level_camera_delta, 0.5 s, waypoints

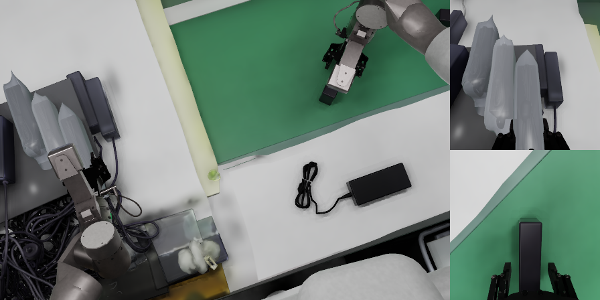R 270 1228 476, -7 99 -15, -90 0 43, 54. L -287 1113 231, -30 62 73, 92 0 38, 32. Camera 1255, 0 97 22, 100 0 0

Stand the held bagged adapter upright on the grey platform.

R499509500500500500501 L500503500500500500468
